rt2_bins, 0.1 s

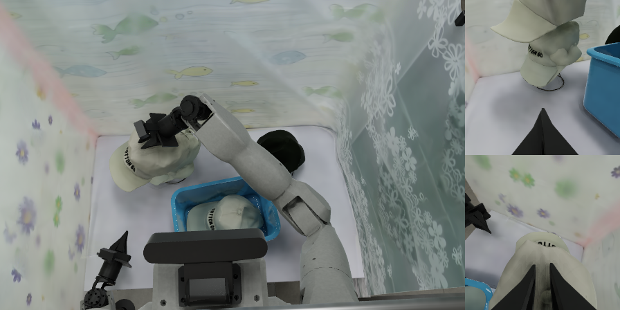R 508 202 386, -20 78 -60, 92 36 15, 16. L 290 299 155, 94 -33 -11, -33 -94 -1, 0. Camera 70 -33 1408, 36 -2 -93, -4 -100 0

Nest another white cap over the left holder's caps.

0 129 131 117 118 124 126 255 128 128 128 128 128 128 255
